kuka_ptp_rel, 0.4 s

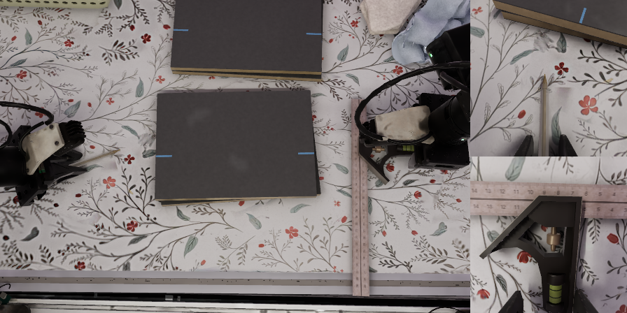R joints 22 100 58 -44 -12 -69, 272 -257 27, -1 22 -97, 100 0 -1, 45. L joints -8 89 25 0 39 51, 248 255 14, 25 -68 -70, -93 -36 2, 20. Camera -7 -1 875, 30 1 -95, 1 -100 -1

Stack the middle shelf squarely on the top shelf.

R: PTP_REL {A1 1.23, A2 -2.01, A3 5.24, A4 -5.34, A5 -3.19, A6 9.99}
R: GRIP(40.1)
L: PTP_REL {A1 -3.49, A2 -6.24, A3 3.30, A4 -5.83, A5 -2.41, A6 -11.25}
L: GRIP(22.8)
